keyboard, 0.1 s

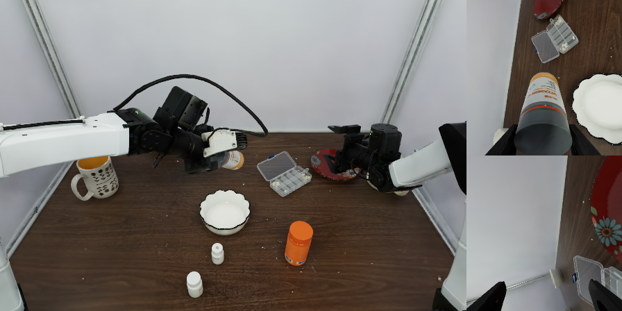R 287 517 696, -42 24 87, -4 96 -28, 85. L -44 447 551, 46 68 57, 12 59 -80, 50. Camera 648, 0 63 78, 100 0 0

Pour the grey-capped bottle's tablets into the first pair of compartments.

R> a1 L> a17 r1 s14 k5 q4 x41
